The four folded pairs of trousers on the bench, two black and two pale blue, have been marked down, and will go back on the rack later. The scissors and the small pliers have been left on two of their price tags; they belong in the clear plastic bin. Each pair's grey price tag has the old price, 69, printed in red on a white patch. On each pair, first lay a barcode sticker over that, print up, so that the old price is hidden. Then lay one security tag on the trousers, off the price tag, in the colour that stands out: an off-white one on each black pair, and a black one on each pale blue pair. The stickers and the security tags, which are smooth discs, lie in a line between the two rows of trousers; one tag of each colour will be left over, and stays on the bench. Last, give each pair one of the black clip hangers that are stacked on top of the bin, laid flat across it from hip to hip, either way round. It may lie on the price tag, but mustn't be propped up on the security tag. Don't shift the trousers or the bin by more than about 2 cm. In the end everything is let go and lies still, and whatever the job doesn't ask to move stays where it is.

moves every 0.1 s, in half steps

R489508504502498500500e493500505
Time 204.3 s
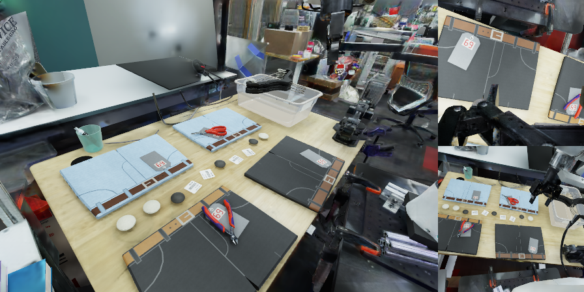C534 R583531400512593466458474413088e656440341

R460528515506490501500e469500518
R415560532513476505500e435502534
R367598544519462506500e394508552
R323634546523448507500e354520565
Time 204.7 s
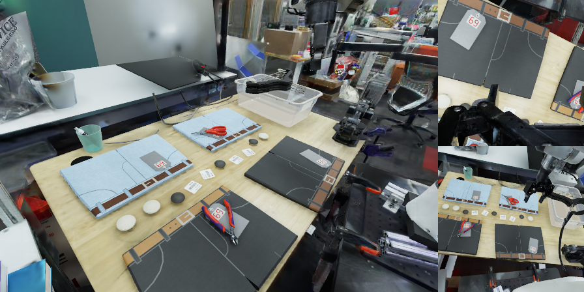C534 R571539404511596474468479408088e649440344

R290668539524436510500e321538574
R344630528517450506500e360534559
R336646516517444506500e350550556
R325658504518438512500e346566547
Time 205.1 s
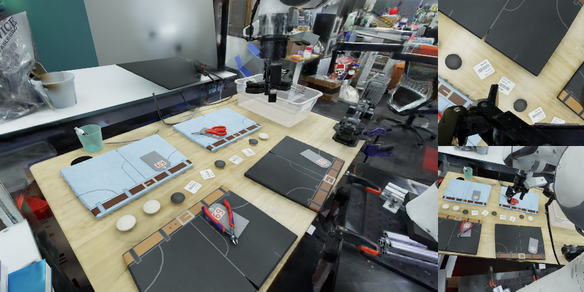C534 R544563404511599487495488401088e627446352

R304680478519428517500e335584539
R355638478514446509500e375570527
R365642461512448509500e380578522
R376632458510450512500e394580515
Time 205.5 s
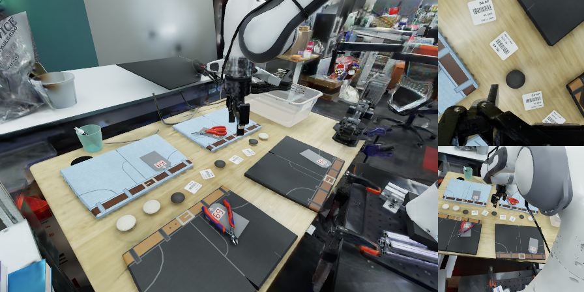C534 R522587397506600497524495403088e608456355

R387620456509452514500e408576510
R414594462506464510500e429562506
R446556484505476505500e456540506
R469520503503486503500
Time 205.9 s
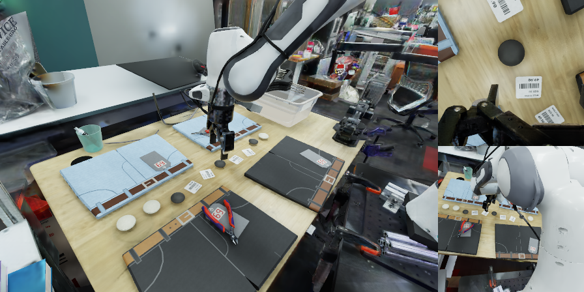C534 R511601390502600499539499408088e598464356

R480498514503492503500
R486490515502494502500
R491492512502494502500
R495494511
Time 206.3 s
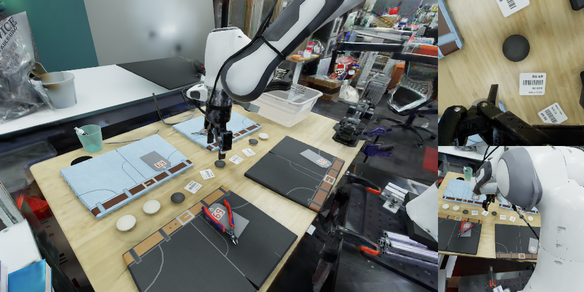C534 R509601391500600500541500409088e597465356

R498496510
R497498505
R498498500
hold
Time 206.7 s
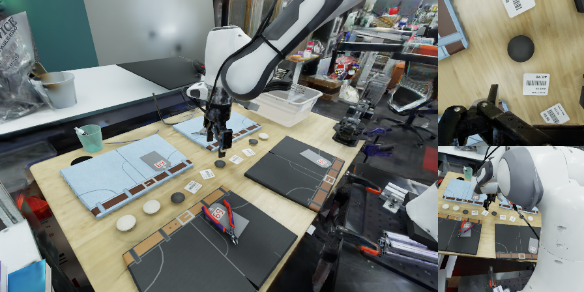C534 R509601392500600500542500409088e597465357

hold
hold
hold
hold
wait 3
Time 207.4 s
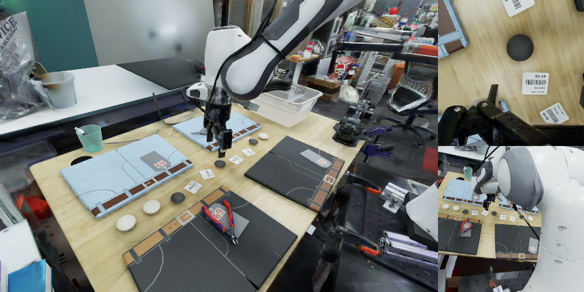C534 R509601392500600500543500410088e597465357

R492526492500500500473
R484550482500500500473
R476572478500500500475
R474582480500502500486
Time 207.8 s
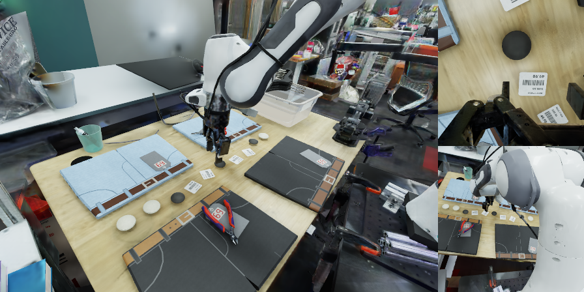C534 R508606389500600499544499410063e595467357

R473574484
R476562490
R479550493
R482540496502506500500
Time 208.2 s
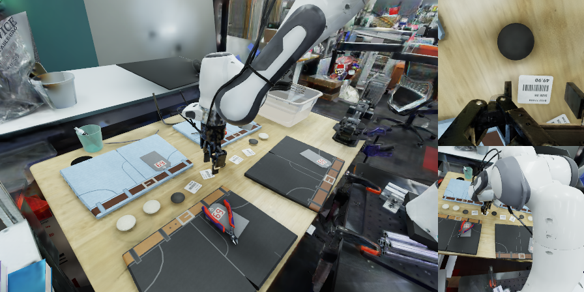C534 R506615388500600499545499411062e590473359

R484534496502506500500
R486528497502506500500
R488524497502506500500
R489524495502506500500
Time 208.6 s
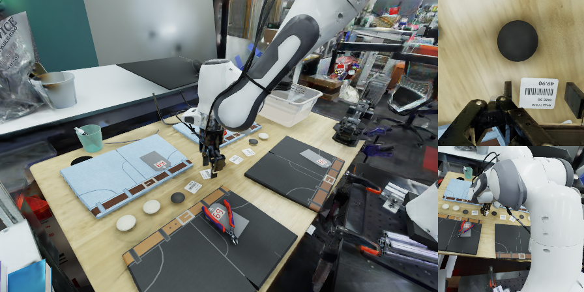C534 R506619388500600499545499411062e588476359

R491524496502506500500
R491524496502506500500
R492518498502506500500
R492514498502506500500
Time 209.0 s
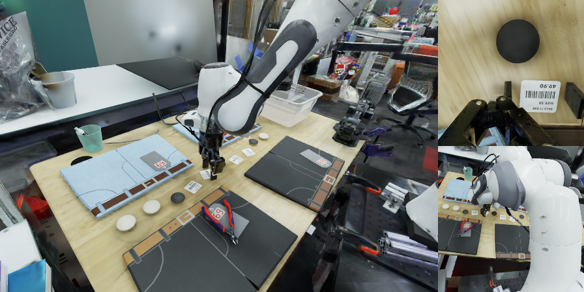C534 R505621387500600499545499411062e587477359

R500500500500500500500
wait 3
R500498500502502500500
R500498500502506500500
R500498500502506500500
R500498500502506498500
R502498500502506498500
R502498500502506498500
hold
hold
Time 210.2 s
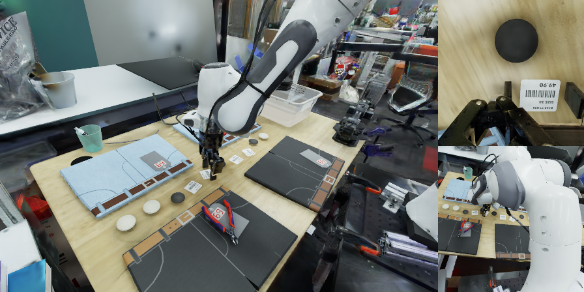C534 R505621387500600499543499410062e587477359

hold
hold
hold
hold
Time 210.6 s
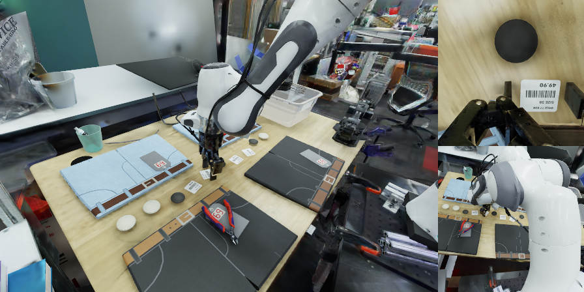C534 R505621387500600500542500409062e587477358

hold
hold
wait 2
R500498498500500500460
R500498498500500500460
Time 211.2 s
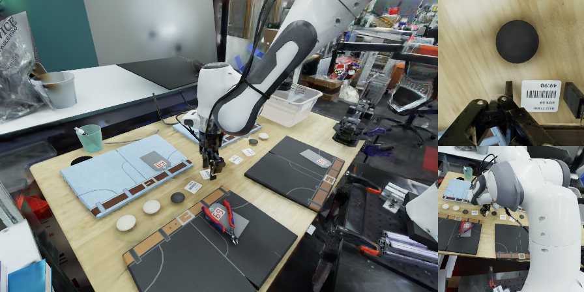C534 R505621388500600501542500409055e587477358

R500500498500500500460
R503502497500500500460
R505504497498500500460
R505504497498500500460
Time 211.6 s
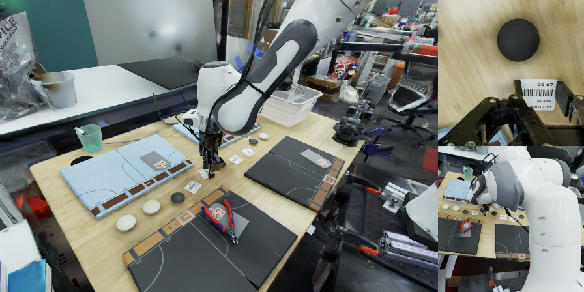C534 R505620388500600501542501409042e587477358

R505504497498500500460
R505504497
R505504497
R505504497
R505504497
R502476498
R498448500
R487426505500504500490
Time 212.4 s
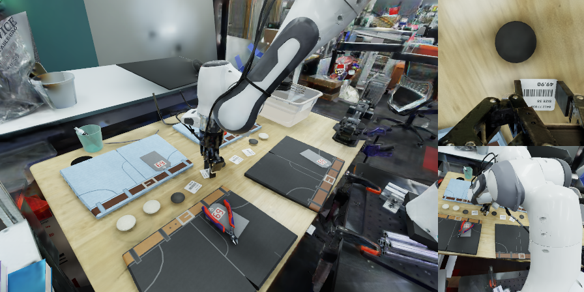C534 R506620387501600500542500409042e588476358

R471408512500508502490
R459410517500524502490
R450422523500540502490
R439440527502550502490
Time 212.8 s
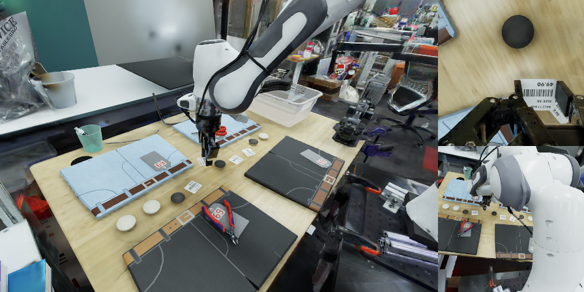C534 R502607389501600500531500405042e591472357

R430456527500554502490
R424466526500556502490
R416474526500556502490
R411480529502556502490
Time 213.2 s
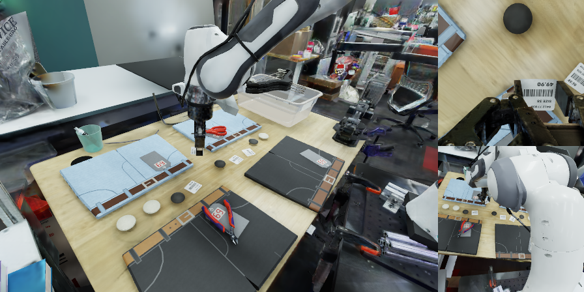C534 R495601393501600500503500400042e589473356

R409484531502556502490
R409484531502556502490
R409484529500556502490
R407482528500556502490
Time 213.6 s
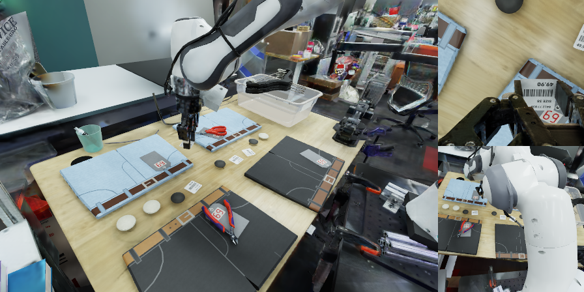C534 R487598397501600500474500403042e585479356

R407482528500556502490
R410484527502552502490
R417486524502546502490
R424490520502540502490
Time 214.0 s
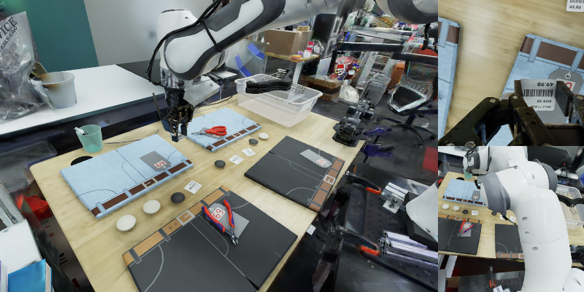C534 R478595401502600500450500413042e582486357

R440494513502526502490
R444494510502522502490
R451494507502518502490
R452492505502518502490
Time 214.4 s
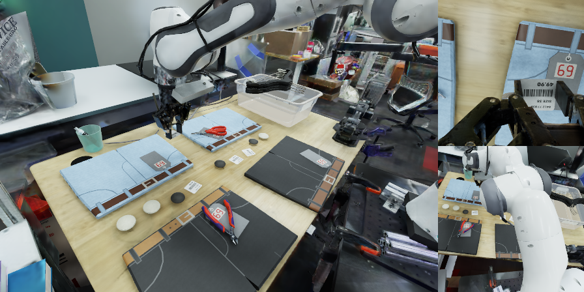C534 R474594403502600500440501420042e579492358

R454492506501518504490
R454492504501516504490
R456494504499516504490
R460494503500514502490
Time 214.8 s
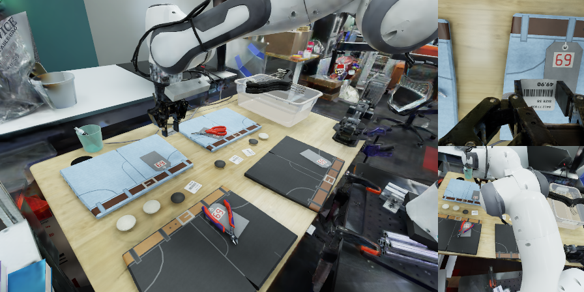C534 R471593403502600500433501425042e578496359

R465496502500508502490
R469498501
R473500500
R477498501
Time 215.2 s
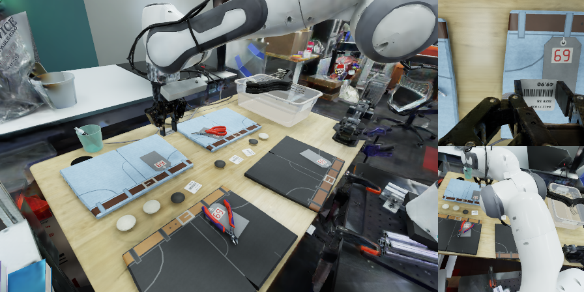C534 R470593404503600500432502427042e577499359

R480498499
R480494499
R480490499
R485488501
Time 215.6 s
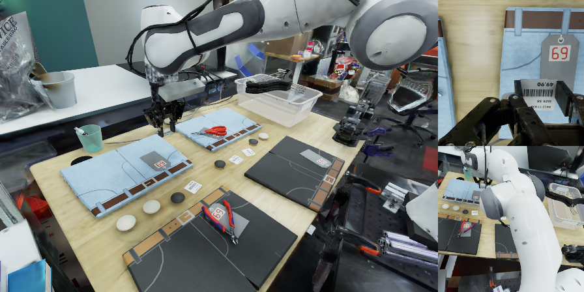C534 R468594404502600499431501427042e576502359

R492490500
R496494501
hold
hold
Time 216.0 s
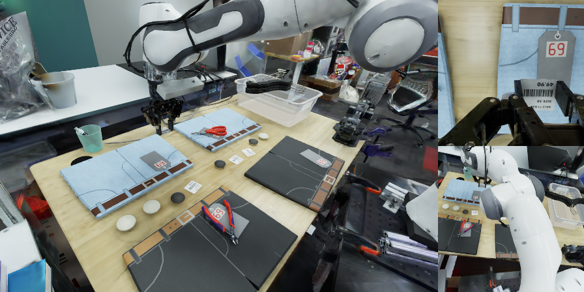C534 R467592404501600500432500427042e576502360

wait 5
R501520480
R497538460500498500490
R495556441
R491568432502496502490
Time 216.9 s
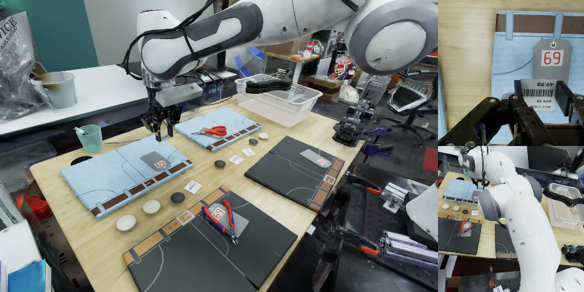C534 R467597399502600499432501426042e576503358

R493552451
R495550460
R496544470
R496542474
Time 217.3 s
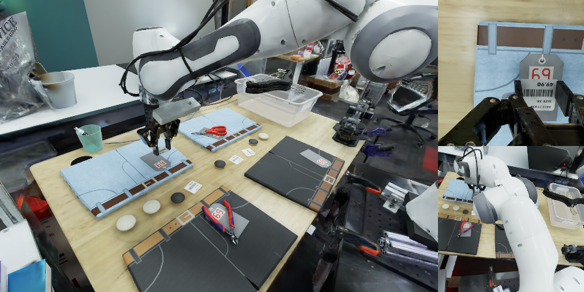C534 R466605393502600500433502426042e574505355

R497534479
R496532483
R495530487
R494528488
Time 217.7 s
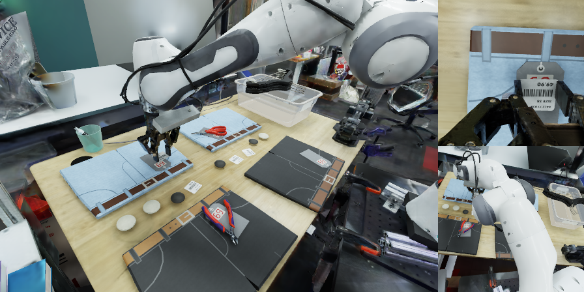C534 R466610391503600500433502426042e574507354

R494526490
R494524490
R492522490
R490522490
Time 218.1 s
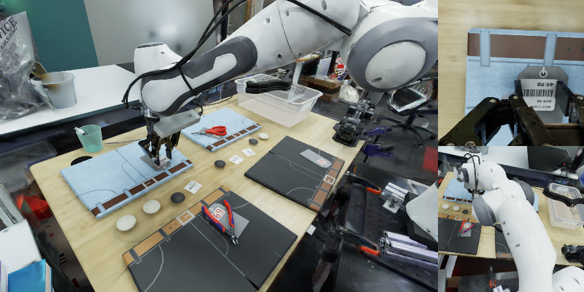C534 R467613391503600500433502426042e574509354

R490520490
R490514492
R488508491
R488504491
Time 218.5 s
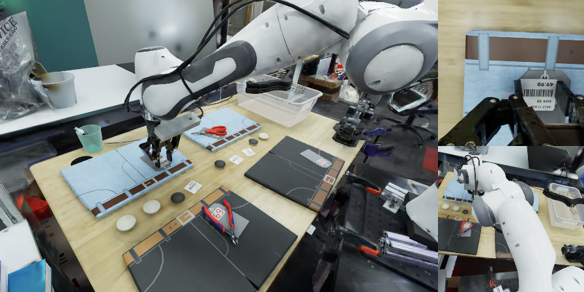C534 R467615390503600500433502426042e573509354

R488502491499498506490
R491502494
R497504497
hold
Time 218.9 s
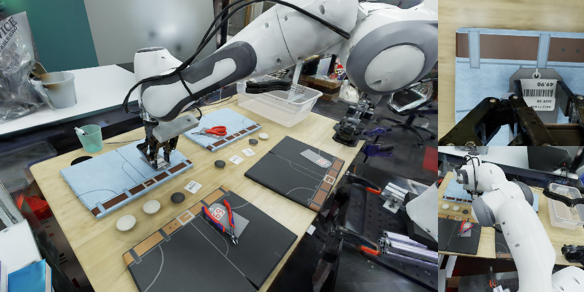C534 R465615389500600500433500425042e573510354

R503502503
R503500503
R503500503
R504498501
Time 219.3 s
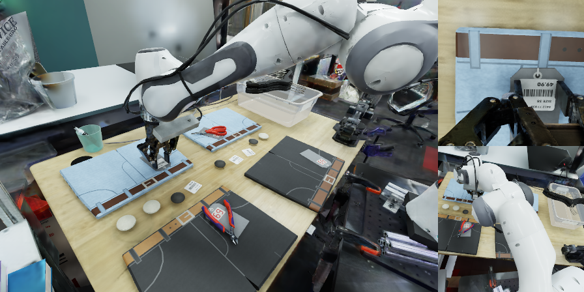C534 R465616389500600500433500426042e573510354

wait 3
R502496500
R502496500502498498517
R502496500502500498517
R502496500502500498517
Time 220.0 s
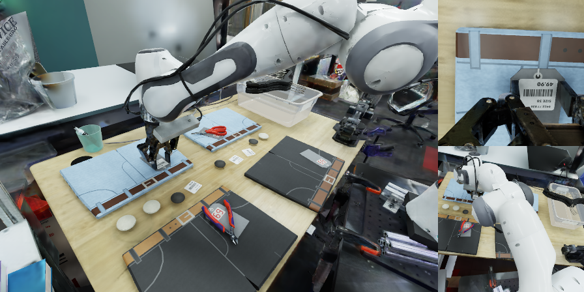C534 R465616389500600500433500425047e573510354

R502496500502500500511
hold
hold
hold
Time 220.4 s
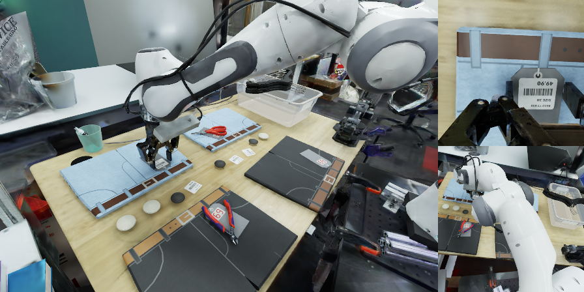C534 R465615389500600500434500425059e573509354

hold
hold
hold
hold
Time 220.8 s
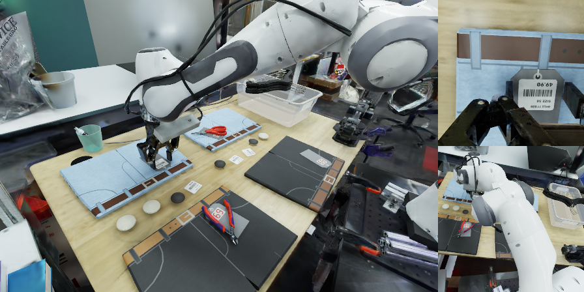C534 R465615389500600500434500425059e574508354

hold
R503476503
R505450503
R523432507
